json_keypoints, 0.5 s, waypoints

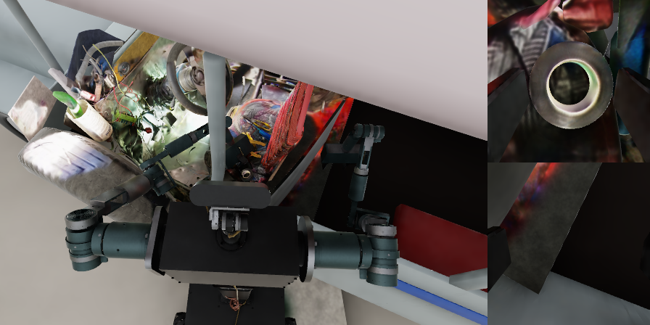R 433 -406 137, 3 2 -100, 4 -100 -2, 80. L 438 -22 50, -42 -42 -80, -70 71 -1, 53. Camera -170 -35 1263, 47 2 -88, 5 -100 1
{"right": {"points": [430.1, -407.6, 257.4, 431.4, -355.6, 138.2, 435.5, -455.5, 136.7]}, "left": {"points": [488.0, 29.3, 146.5, 412.1, 4.6, 49.7, 463.4, -47.7, 50.5]}}

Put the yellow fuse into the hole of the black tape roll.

{"left": {"points": [493.4, 33.7, 171.8, 428.0, -2.5, 75.5, 457.9, -32.9, 76.1]}}
